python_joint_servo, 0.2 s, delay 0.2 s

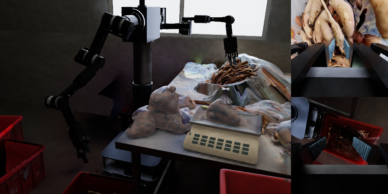R joints 72 -64 -45 25 87 -118, 17 -773 -128, 13 25 -96, 37 -91 -19, 68. L joints 0 58 -46 82 -75 42, 689 333 194, 22 -19 -96, 81 58 7, 23. Torso joints 297. Base. Camera 706 -1780 641, -31 89 -34, 94 33 0
right.servo_j([1.263, -1.119, -0.780, 0.429, 1.517, -2.064])
right.gripper.move(0.068)
left.servo_j([-0.005, 1.014, -0.798, 1.431, -1.317, 0.741])
left.gripper.move(0.023)
torso.move(0.297)
base.move(0.000, 0.000, 0.000)

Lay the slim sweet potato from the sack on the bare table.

right.gripper.move(0.070)
left.servo_j([-0.032, 0.994, -0.821, 1.430, -1.341, 0.736])
left.gripper.move(0.017)
